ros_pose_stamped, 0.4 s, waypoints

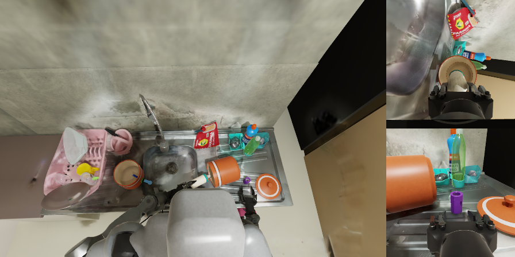R 259 -367 144, 92 -12 -37, -12 -99 0, 59. L 277 -39 218, 43 -89 -17, 23 -8 97, 48. Camera 31 -9 1378, 47 -3 -88, -4 -100 1
right_pose: {position: {x: 0.2588, y: -0.3669, z: 0.1439}, orientation: {x: 0.826, y: -0.051, z: 0.560, w: 0.037}}
right_gripper: {position: 0.0594}
left_pose: {position: {x: 0.2774, y: -0.0387, z: 0.2182}, orientation: {x: 0.729, y: 0.236, z: 0.088, w: 0.636}}
left_gripper: {position: 0.0480}

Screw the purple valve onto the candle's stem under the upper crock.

right_pose: {position: {x: 0.2916, y: -0.3715, z: 0.1342}, orientation: {x: 0.832, y: -0.038, z: 0.553, w: 0.030}}
right_gripper: {position: 0.0595}
left_pose: {position: {x: 0.2774, y: -0.0386, z: 0.2181}, orientation: {x: 0.729, y: 0.235, z: 0.088, w: 0.636}}
left_gripper: {position: 0.0367}
